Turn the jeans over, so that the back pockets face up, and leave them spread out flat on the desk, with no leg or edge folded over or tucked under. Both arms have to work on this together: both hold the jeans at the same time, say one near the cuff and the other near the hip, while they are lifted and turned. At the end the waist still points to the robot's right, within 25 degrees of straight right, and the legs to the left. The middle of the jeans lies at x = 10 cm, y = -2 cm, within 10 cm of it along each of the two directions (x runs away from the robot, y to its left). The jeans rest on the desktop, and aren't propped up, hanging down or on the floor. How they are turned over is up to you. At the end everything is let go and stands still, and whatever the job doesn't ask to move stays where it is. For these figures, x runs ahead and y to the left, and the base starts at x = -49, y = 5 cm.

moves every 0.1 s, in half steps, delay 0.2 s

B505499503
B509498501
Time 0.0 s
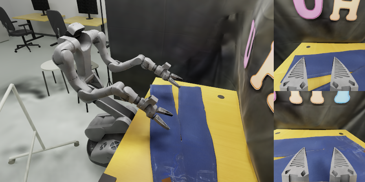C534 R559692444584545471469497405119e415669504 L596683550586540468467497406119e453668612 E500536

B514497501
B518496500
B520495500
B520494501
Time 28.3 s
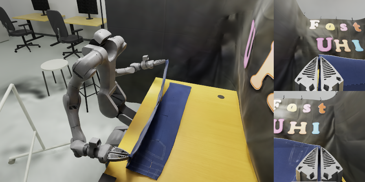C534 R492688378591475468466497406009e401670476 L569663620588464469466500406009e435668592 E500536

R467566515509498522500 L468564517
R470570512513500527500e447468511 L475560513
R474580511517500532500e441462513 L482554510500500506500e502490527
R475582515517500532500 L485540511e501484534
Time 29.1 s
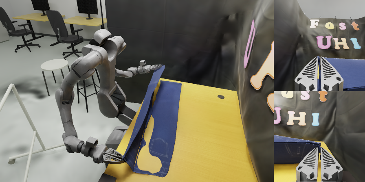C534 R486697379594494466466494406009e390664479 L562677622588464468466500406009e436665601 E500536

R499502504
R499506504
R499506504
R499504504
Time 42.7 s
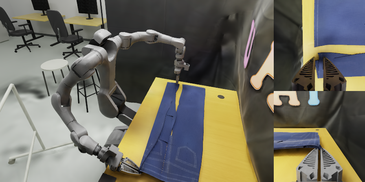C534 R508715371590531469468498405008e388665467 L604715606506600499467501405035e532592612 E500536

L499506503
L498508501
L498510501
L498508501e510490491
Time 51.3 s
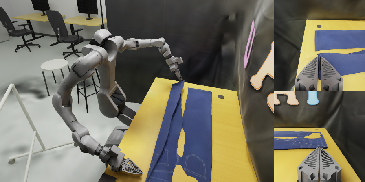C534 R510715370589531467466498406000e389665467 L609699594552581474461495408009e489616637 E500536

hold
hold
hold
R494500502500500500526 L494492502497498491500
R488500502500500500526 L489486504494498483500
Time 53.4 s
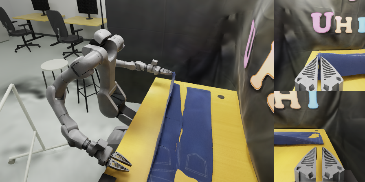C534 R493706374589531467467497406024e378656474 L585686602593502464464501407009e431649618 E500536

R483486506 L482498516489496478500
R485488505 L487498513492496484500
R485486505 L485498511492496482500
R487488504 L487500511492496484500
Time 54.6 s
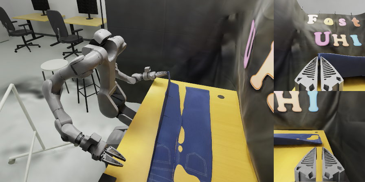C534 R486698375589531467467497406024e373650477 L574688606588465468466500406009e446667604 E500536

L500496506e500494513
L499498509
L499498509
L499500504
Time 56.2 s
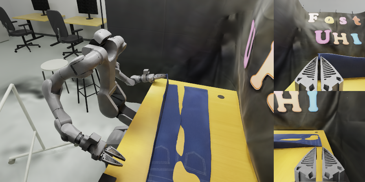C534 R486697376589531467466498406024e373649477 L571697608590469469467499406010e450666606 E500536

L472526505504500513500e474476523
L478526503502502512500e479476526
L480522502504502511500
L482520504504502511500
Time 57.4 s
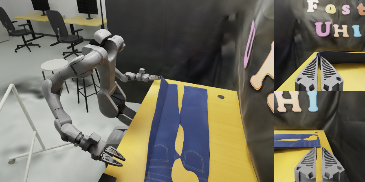C534 R486697376589531467466498406024e373649477 L560706612594487468468499405009e438657614 E500536

L501504496
L501504496
L501502496
L501502496
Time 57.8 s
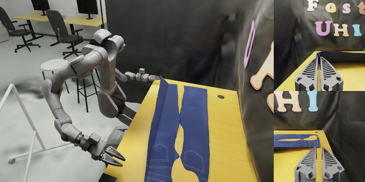C534 R486697376589531467466498406024e373649477 L559707613594489468468499405009e437656614 E500536

hold
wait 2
L499500498500500500518
L499500498500500500518
L501498502500500500510
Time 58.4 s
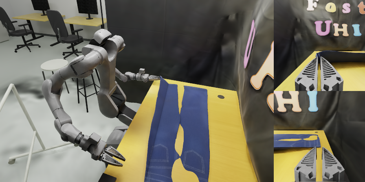C534 R486697376589531467466498406024e373649477 L559707612594489467467499406012e437656614 E500536

hold
hold
hold
L496510501502500506500
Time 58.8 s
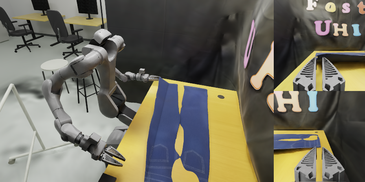C534 R486697376589531467466498406024e373649477 L559707612594489467467499406025e436656614 E500536

L492522501504500513500
L485538499510502524500
L479548501512502530500
L468538506509502528500
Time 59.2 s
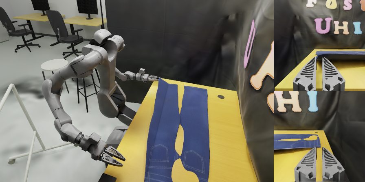C534 R486697376589531467466498406024e373649477 L559710612594496467467499405025e434653616 E500536

L461524511508502525500
L455512517506502517500
L449504519503502509500
L449498523503500508500
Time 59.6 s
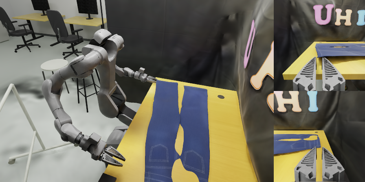C534 R486697376589531467466498406024e373649477 L554716613593514467467499406025e427643621 E500536

L449492525503500508500
L456480525503500508500
L463470523503500508500
L471460520503500508500
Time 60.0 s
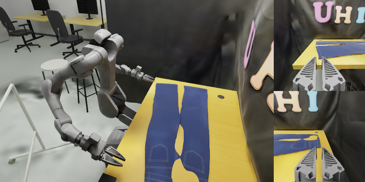C534 R486697376589531467466498406024e373649477 L544715618592521467466499406025e421633623 E500536

L477456520503500508500
L484464514502500506500
L489474510
L494486506e484490490
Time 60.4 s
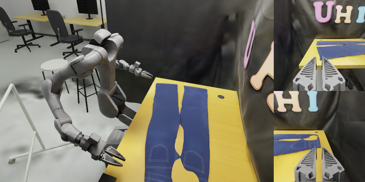C534 R486697376589531467466498406024e373649477 L539707622591525467466499406025e417623625 E500536

L497496503e486500490
hold
hold
hold
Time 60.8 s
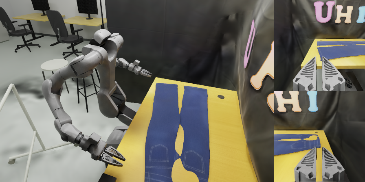C534 R486697376589531467466498406024e373649477 L538704623591526468467499406025e414619624 E500536

hold
hold
hold
hold
hold
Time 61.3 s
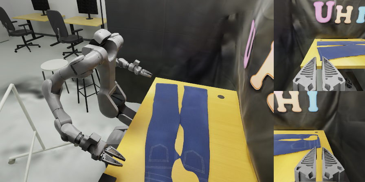C534 R486697376589531467466498406024e373649477 L538704623591526467466499406025e414620624 E500536

hold
hold
hold
hold
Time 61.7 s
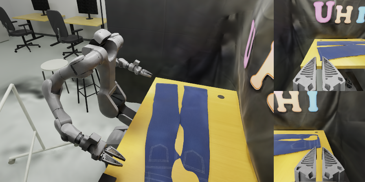C534 R486697376589531467466498406024e373649477 L538704623591526467466499406025e414620624 E500536

hold
hold
hold
hold
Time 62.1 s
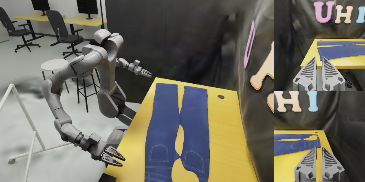C534 R486697376589531467466498406024e373649477 L538704623591526467466499406025e414620624 E500536

done
